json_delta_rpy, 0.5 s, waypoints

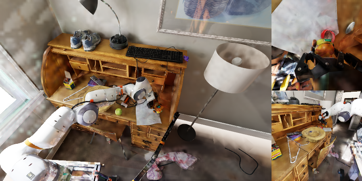R 577 -647 71, -2 -40 -92, 88 -45 18, 74. Camera -104 -503 1028, 66 3 -75, 5 -100 0

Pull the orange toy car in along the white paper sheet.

{"arm": {"position": {"x": -35.1, "y": 34.2, "z": -1.5}, "rotation": {"roll": -6.7, "pitch": 4.8, "yaw": -12.8}, "grip": 0.41}}
